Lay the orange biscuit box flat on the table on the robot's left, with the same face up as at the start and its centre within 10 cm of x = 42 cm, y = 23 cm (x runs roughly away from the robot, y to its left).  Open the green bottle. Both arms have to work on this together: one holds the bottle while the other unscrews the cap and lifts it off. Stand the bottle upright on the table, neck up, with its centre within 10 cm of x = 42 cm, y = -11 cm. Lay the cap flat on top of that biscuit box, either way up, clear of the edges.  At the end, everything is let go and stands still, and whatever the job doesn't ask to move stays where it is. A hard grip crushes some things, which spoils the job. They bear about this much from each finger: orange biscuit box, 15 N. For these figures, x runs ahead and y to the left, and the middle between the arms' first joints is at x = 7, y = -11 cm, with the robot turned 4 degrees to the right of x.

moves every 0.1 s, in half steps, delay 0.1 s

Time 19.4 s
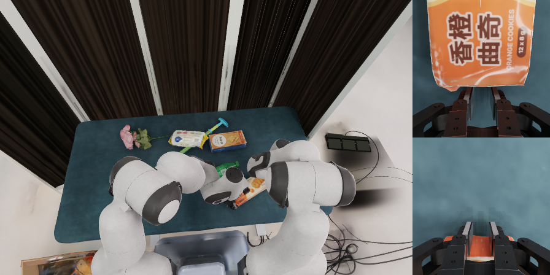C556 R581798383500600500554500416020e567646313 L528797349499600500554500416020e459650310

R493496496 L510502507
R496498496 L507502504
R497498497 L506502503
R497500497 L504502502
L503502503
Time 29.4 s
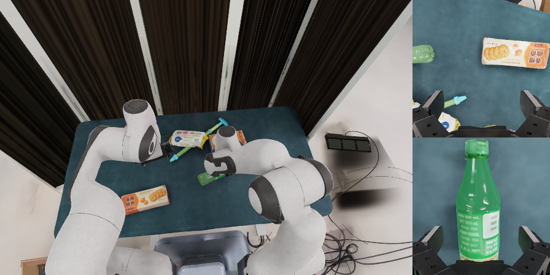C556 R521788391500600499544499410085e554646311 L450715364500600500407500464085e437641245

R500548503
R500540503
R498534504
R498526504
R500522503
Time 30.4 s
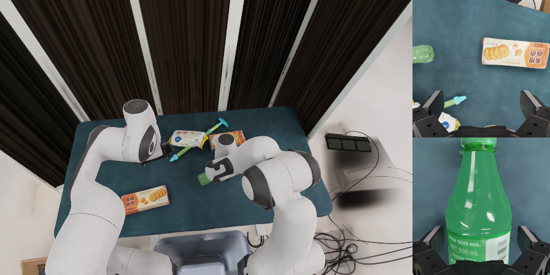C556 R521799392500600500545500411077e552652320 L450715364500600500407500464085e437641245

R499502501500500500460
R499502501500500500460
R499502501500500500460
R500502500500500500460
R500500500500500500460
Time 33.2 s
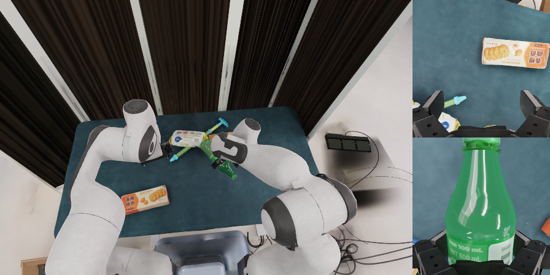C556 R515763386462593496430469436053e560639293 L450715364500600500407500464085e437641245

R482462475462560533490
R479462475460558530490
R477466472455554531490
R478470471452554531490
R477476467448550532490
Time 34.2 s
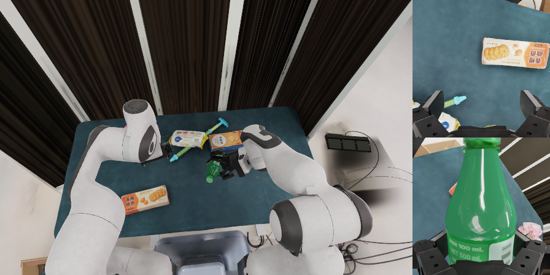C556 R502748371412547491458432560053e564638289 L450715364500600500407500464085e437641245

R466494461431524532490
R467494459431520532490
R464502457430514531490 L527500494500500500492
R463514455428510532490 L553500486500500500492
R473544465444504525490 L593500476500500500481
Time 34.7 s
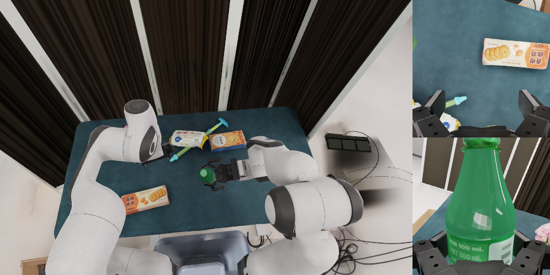C556 R492747359401510490489483598053e562642301 L454715363500600500407500464077e438641244

R479566478460502519490 L608500472500500500486
R492574494481500507490 L628508475500500500477
R496568498494500503490 L636516478500500500487
R500554500 L626526491499500499488
R500546500 L605530500
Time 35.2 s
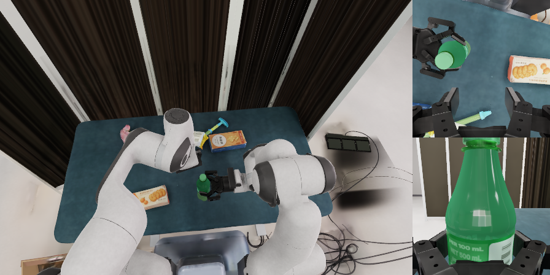C556 R490765357400501491491500600053e559651320 L486717356500600501406500465050e439640246

R499532499 L572526509
R499524499 L556522507
R499508499 L530510502
L511504500
hold
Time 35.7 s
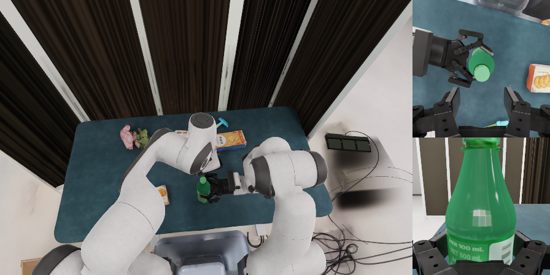C556 R490770357400500491491499600053e558655326 L497722357500600500407500464050e442639252

hold
hold
hold
L503512500
L501526499
L500550500
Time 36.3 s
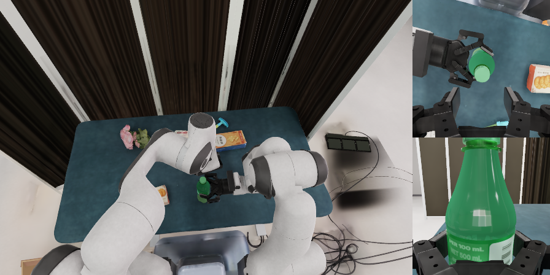C556 R489770357400500490490500600053e558655326 L497723357500600500407500464050e442639253

L503562500
L503562500
L503558500
L501548501
L504542502
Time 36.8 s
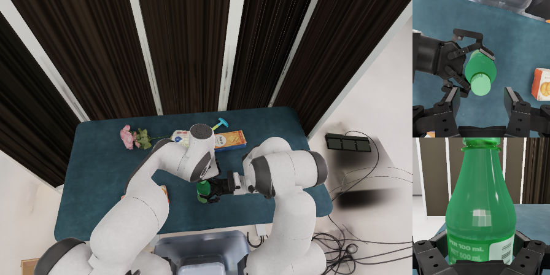C556 R490770357400500490490500600053e558655326 L496737357500600500406500465050e443638256

L504532502
L504526502
L503520500
L503516500
L503508500500500500460
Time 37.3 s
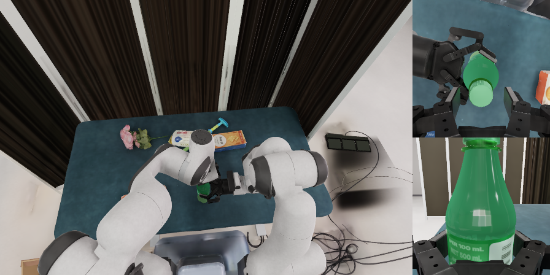C556 R490770357400500490490500600053e558655326 L496744357500600500406500465050e444638258

L501504501500500500460
L504502502500500500460
L504500502500500500464
L501502501500500500473
L501502501500500500473
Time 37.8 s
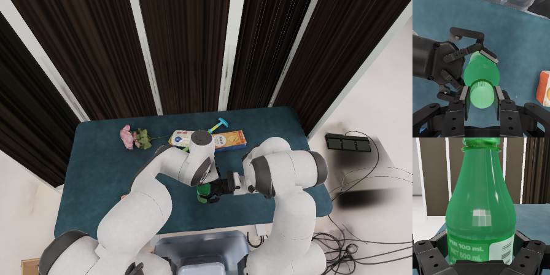C556 R490770357400500490490500600053e558655326 L497744357500600500406500465027e444638259

L500502500500500500473
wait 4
L500502500500476500490
L500502500500454500490
L500502500500426500490
L499500499499404501490
L497500500500396503490
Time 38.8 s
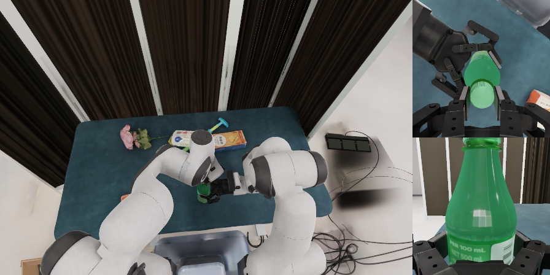C556 R490770357400500490490500600053e558656326 L497744357501600500430500429027e445638258

L496500498500396503490
L497498497501396501490
L497494497500396500490
L497492497500396500490
L496492498500396500490
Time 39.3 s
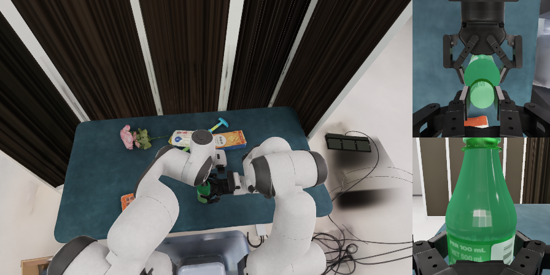C556 R490770357400500490490500600053e558656326 L497744357501600500521500402027e450638256

L497492497500396503490
L497492497500396503490
L497492497499416501490
L499492499500434500490
L499492499500464500490
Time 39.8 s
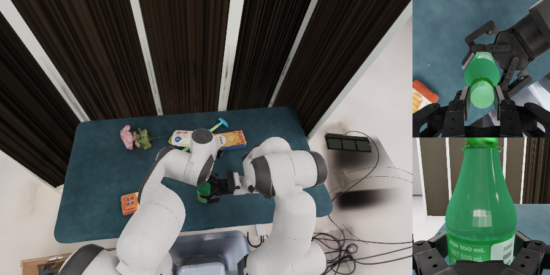C556 R490770357400500490490500600053e558656326 L497742357501600500591499460027e454640252

L499496499501492501490
L499494499
L499496499
L499496499
L499496499
L497498497
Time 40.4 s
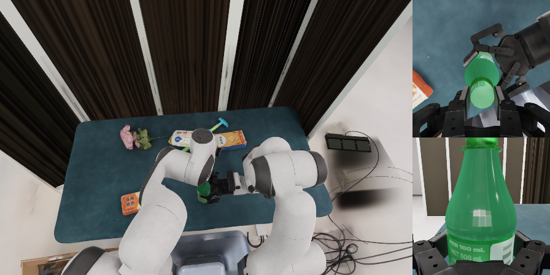C556 R490770357400500490490500600053e558656326 L497742357500600500593500463027e455640252

hold
hold
hold
L499484499
L500470500
L490446498
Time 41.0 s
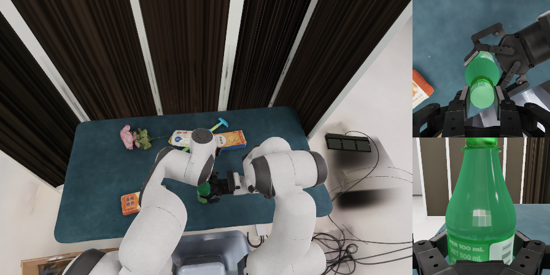C556 R490770357400500490490500600053e558655326 L497740357500600500593500463027e455641250

L482436501
L442460497
L412490495
R500500500500500500532 L379530491
R500500500500500500532 L370544491
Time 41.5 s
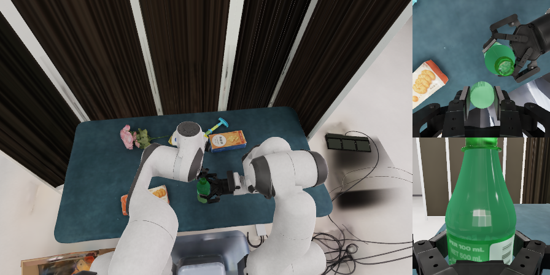C556 R490770357400500490490500600053e558655326 L480733355500600499593500463027e455643242

R500500500500500500532 L369552492
R500498500500500500524 L369550492
R500496500500498503515 L370550493
R500498500500498500506 L370552493
R511500500 L379568494
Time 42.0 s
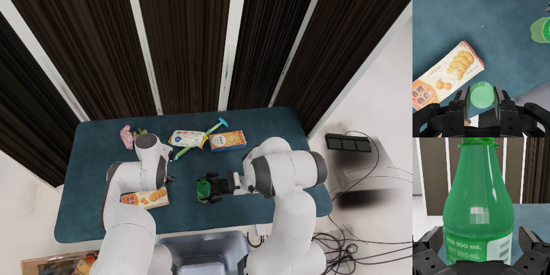C556 R490769357401500490490500599085e558655326 L449745352500600500593500463027e454644240

R521502502 L384580497
R538498503 L411586499
R547496503 L432582501
R562496505 L462564503
R569496506 L473552503
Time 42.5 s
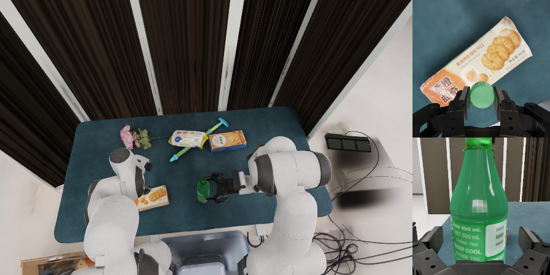C556 R498770357401501490490500599085e561655326 L426765350500600500593500463027e452639252

R583486507 L486524505
R590478508 L494508503
R578462506 L498498504
R559452505
R534458501
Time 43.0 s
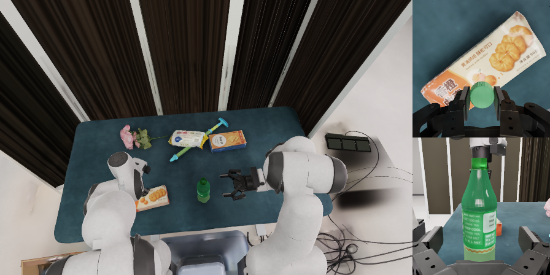C556 R518765360400501490490500600085e569654324 L423769351500600500593500463027e449638259

R524470499
R514488498
R506496497
hold
hold
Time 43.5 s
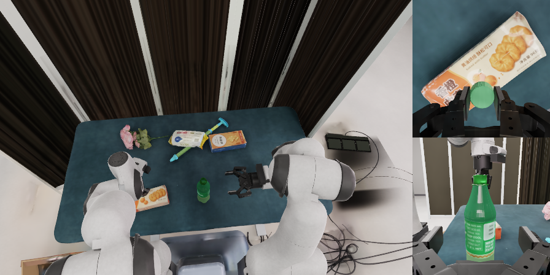C556 R522760360401501490490500599085e571651320 L423769351500600500593500463027e449638260

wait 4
L501514501
L500530503
L501550504
L501558504
L500552503
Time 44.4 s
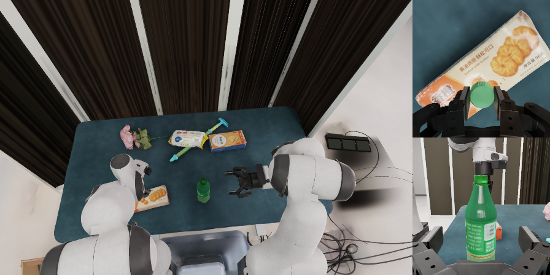C556 R522759360401501489489500599085e571651320 L424778352500600500593500463027e446637267

L499544501
L496530501
L499526501
L499518501
L500514500
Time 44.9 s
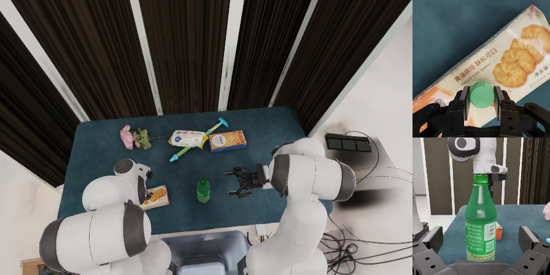C556 R522759360401501489489500599085e571651320 L423786352500600500593500463027e442637278

L500504500
L499500499
hold
hold
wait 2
L500498500500500500518
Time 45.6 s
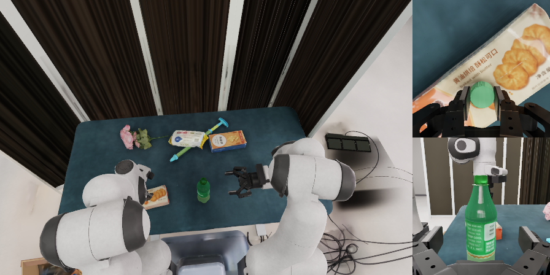C556 R522759360401501489489500599085e571651320 L423787352500600500593500463027e441637279

L500498500500500500518
L500488500500500500523
L499480499500500500515
L500464500500500500516
L501458499499500499509
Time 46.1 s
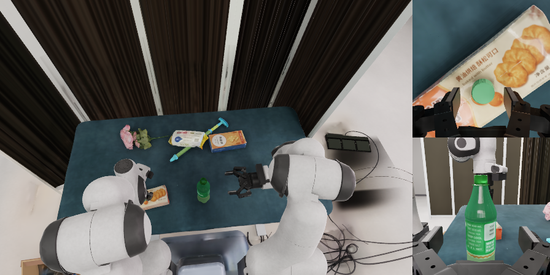C556 R522759360401501489489500599085e571651320 L423783352500600500593501463053e443637274

L504446499499500499520
L503436500499500499514
L503422500500500500522
L503414500499500499513
L503420500499500499512
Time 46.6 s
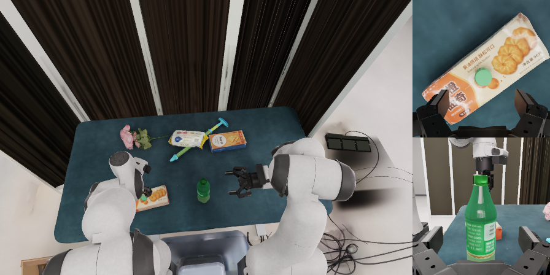C556 R522759360401501489489500599085e571651320 L423766352499600500593501463082e449638259

L503434500
L503456500
L503466500
L503482500
L501492501
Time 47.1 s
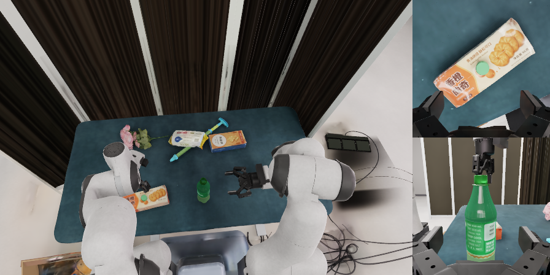C556 R522759360401501489489500599085e571651320 L423754352499600500593500463085e453641249

hold
hold
hold
hold
hold
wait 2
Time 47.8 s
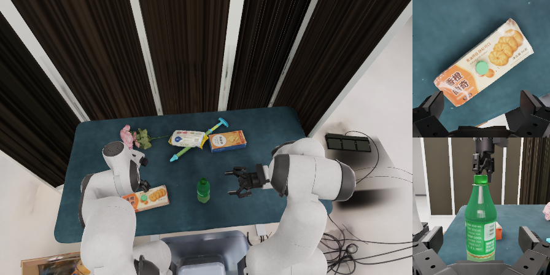C556 R522759360401501489489500599085e571651320 L423754352500600500593500463085e453641248

hold
hold
hold
hold
hold
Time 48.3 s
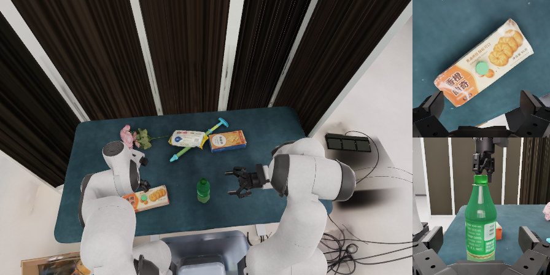C556 R522759360401501489489500599085e571651320 L423754352500600500593500463085e453641248

hold
hold
hold
hold
hold
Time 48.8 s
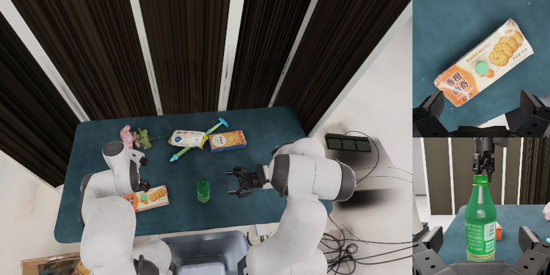C556 R522759360401501489489500599085e571651320 L423754352500600500593500463085e453641248

done
